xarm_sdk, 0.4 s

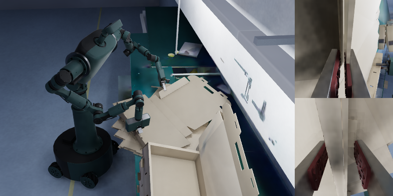R 380 -209 62, -15 15 -98, -68 -73 -1, 26. L 410 317 88, 48 -70 -53, 16 -53 83, 4. Camera 910 -1477 1277, -28 78 -56, 94 34 0
right.set_servo_cartesian([380.4, -209.2, 62.2, -179.6, 11.9, -43.1])
right.set_gripper_position(252)
left.set_servo_cartesian([410.2, 316.9, 88.1, 122.6, -8.0, 29.5])
left.set_gripper_position(36)

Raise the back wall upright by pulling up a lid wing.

right.set_servo_cartesian([372.1, -217.7, 62.5, -180.1, 13.1, -48.0])
right.set_gripper_position(117)
left.set_servo_cartesian([429.1, 311.0, 98.6, 123.2, -12.8, 24.9])
left.set_gripper_position(0)
